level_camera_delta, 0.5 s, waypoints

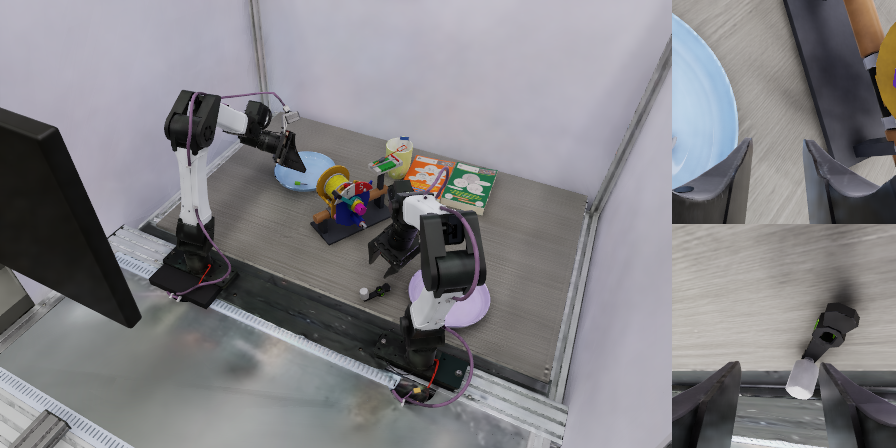R 112 930 832, -12 96 27, 67 28 -68, 45. L -99 894 1193, 93 38 -2, 19 -52 -83, 26. Camera 1006, 0 69 73, 100 0 0

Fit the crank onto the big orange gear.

R510516478462531501499 L462518530540526514499
